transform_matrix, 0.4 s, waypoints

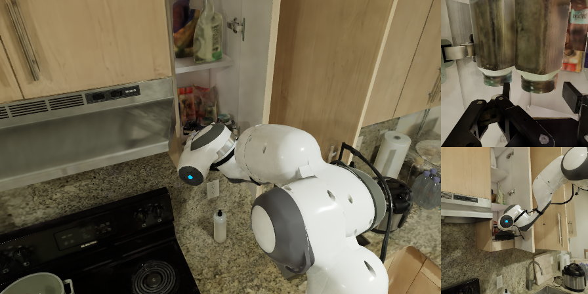R 748 -109 768, 85 -52 -5, 52 85 3, 70. Camera -134 267 1282, 75 -36 -55, -44 -90 0
matrix: -0.026 0.521 0.853 0.748 0.047 0.853 -0.520 -0.109 -0.999 0.026 -0.047 0.768; gripper: 0.070

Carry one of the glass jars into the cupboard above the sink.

matrix: -0.046 0.535 0.844 0.756 0.027 0.845 -0.534 -0.110 -0.999 -0.002 -0.054 0.765
